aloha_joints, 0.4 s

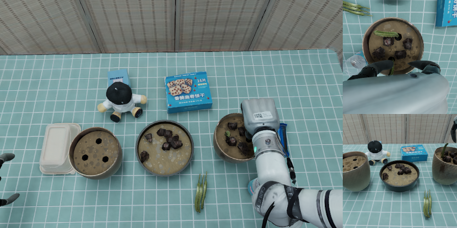R joints 74 -61 12 -117 13 73 -48, 459 -243 184, 0 0 -100, 100 0 0, 29, tips 1 104 121, -9 131 143, -13 84 77, -31 89 70, -47 89 61. L joints -7 -65 -4 -90 87 83 7, 334 414 173, 46 -36 -81, 88 4 48, 96, tips -1 70 144, 10 156 152, 17 85 87, 30 82 75, 47 84 65. Camera 220 -23 861, 39 0 -92, -3 -100 -1
[-0.114, -1.138, -0.066, -1.575, 1.522, 1.442, 0.120, 1.00, -0.001, 0.070, 0.144, 0.010, 0.156, 0.152, 0.017, 0.085, 0.087, 0.030, 0.082, 0.075, 0.047, 0.084, 0.065, 1.289, -1.061, 0.202, -2.034, 0.229, 1.267, -0.842, 0.28, 0.001, 0.104, 0.121, -0.009, 0.131, 0.143, -0.013, 0.084, 0.077, -0.031, 0.089, 0.070, -0.047, 0.089, 0.061]

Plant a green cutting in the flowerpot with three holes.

[-0.114, -1.138, -0.066, -1.575, 1.522, 1.442, 0.120, 0.99, -0.001, 0.070, 0.144, 0.010, 0.156, 0.152, 0.017, 0.085, 0.087, 0.030, 0.082, 0.075, 0.047, 0.084, 0.065, 1.288, -0.788, 0.232, -2.161, 0.185, 1.016, -0.901, 0.34, 0.001, 0.104, 0.120, -0.009, 0.130, 0.143, -0.013, 0.084, 0.077, -0.031, 0.089, 0.070, -0.047, 0.089, 0.061]
